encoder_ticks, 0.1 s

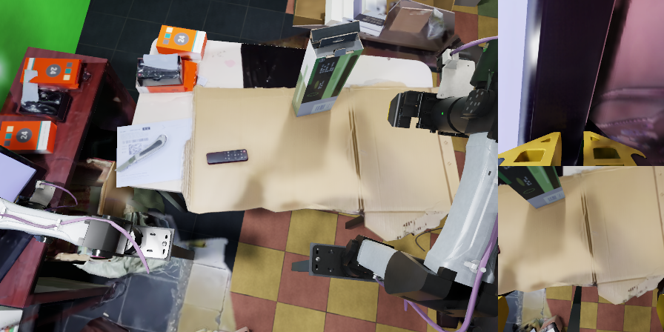R joints -13 78 97 -84 -6 -11, 274 -327 500, 44 1 -90, -2 -100 -2, 93. L joints 85 164 54 73 22 89, 99 703 8, 44 71 -55, -3 -60 -80, 10. Camera -43 -13 1088, 29 2 -96, 10 -100 1
1896,2930,3147,1096,1974,1924,93,3015,3914,2664,2883,2296,3059,10

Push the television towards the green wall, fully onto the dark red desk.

1896,2930,3147,1096,1974,1924,93,3014,3885,2649,2874,2290,3062,10
